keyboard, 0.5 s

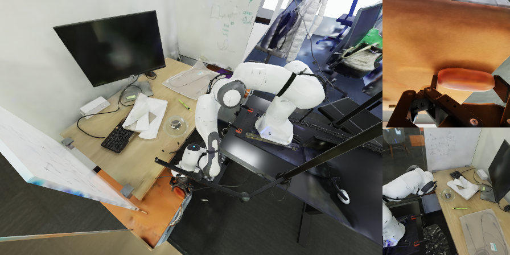R -73 947 159, -26 81 -53, 89 -1 -45, 86. Camera 801, 0 82 57, 100 0 0

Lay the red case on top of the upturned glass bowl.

> d4 r15 w6 x43
